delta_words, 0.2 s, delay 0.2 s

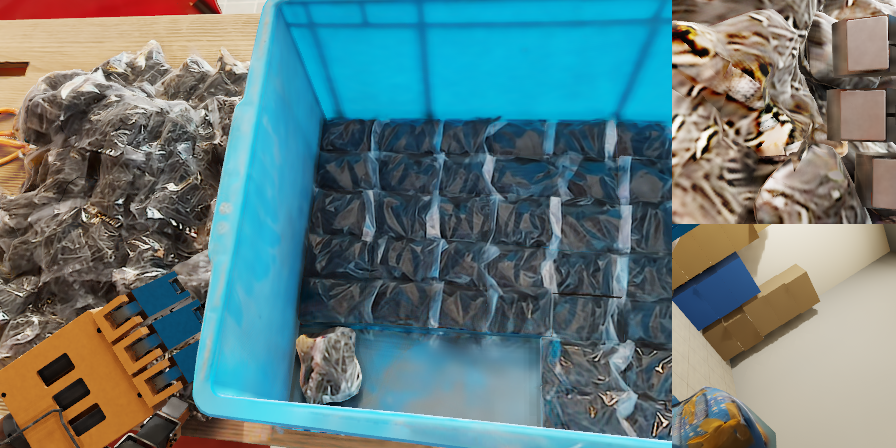R 338 635 -124, 14 37 92, -98 -4 17, 114, tips -129 -30 147, -226 -162 112, -204 -195 108, -175 -220 96. L -305 722 96, -7 98 17, 23 -15 96, 41, tips -132 60 128, -145 115 121, -110 133 126, -84 156 115. Camera 758, -16 92 36, 98 17 0

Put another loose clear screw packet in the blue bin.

R left 2 down 1 near 1 tipaway 0i500500500m501501501r500500500 L left 2 up 29 away 1 tipnear 1 cw 1 tipright 1 close 1t500499500i500500500m501499500
